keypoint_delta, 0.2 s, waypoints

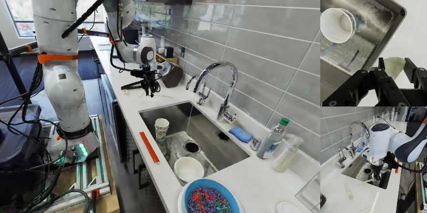R -40 506 893, 6 100 -6, -82 8 57, 36. Camera 774, 3 55 83, 100 -5 0

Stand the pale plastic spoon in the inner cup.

R518486493472497489528494442
